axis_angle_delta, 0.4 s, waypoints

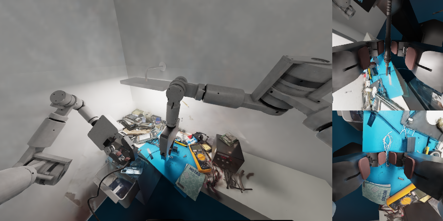R 434 -15 24, 13 4 -99, 87 -48 9, 15. L 341 165 116, -43 -75 -50, -24 63 -74, 25. Base. Camera 53 -2 580, 87 -1 -50, 0 -100 0

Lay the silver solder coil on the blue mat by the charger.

right position: 0.1 -0.1 -0.4; rotation: -0.56 -0.67 -0.49 0.3; gripper: 1.5
left position: 0.0 0.0 0.0; rotation: 0.97 0.22 0.00 0.1; gripper: 2.4
base: 0.0 0.0 0.0
